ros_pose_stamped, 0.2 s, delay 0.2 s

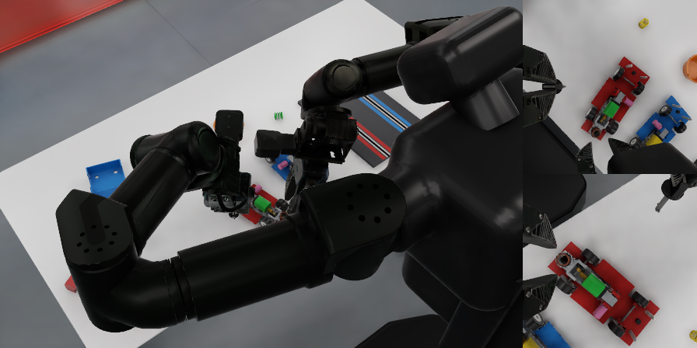R 330 60 71, 18 21 -96, 83 -55 3, 33. L 335 200 161, 26 -21 -94, -64 -77 0, 7. Camera -280 566 1170, 51 -36 -78, -59 -81 -1
right_pose: {position: {x: 0.3300, y: 0.0598, z: 0.0713}, orientation: {x: -0.871, y: -0.471, z: -0.129, w: 0.052}}
right_gripper: {position: 0.0326}
left_pose: {position: {x: 0.3347, y: 0.1998, z: 0.1608}, orientation: {x: 0.927, y: -0.334, z: 0.163, w: 0.057}}
left_gripper: {position: 0.0068}

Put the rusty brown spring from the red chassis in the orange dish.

right_pose: {position: {x: 0.3327, y: 0.0649, z: 0.0531}, orientation: {x: -0.874, y: -0.465, z: -0.132, w: 0.056}}
right_gripper: {position: 0.0332}
left_gripper: {position: 0.0000}
